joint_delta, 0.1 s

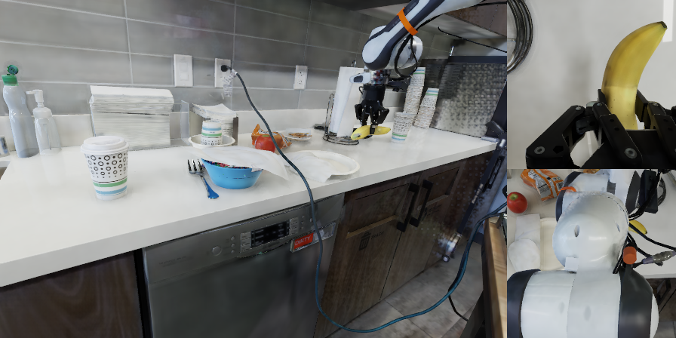R joints -6 18 -25 -115 3 133 -97, 514 -311 102, -4 -8 -100, -90 43 0, 36. Camera 253 732 291, 56 -74 -36, -78 -62 7

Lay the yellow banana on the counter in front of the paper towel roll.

R423528510514586509387499
